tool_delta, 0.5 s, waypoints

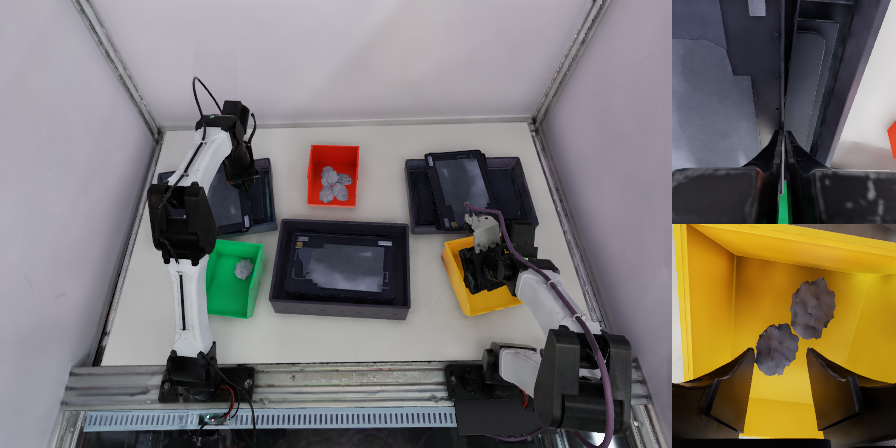R 301 923 406, -20 84 50, 93 1 36, 51. L -262 883 650, -6 97 25, 98 0 22, 2. Camera 953, -3 85 52, 100 3 0

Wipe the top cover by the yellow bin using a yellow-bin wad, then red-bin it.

R501499507499502500501 L511499456500500500498
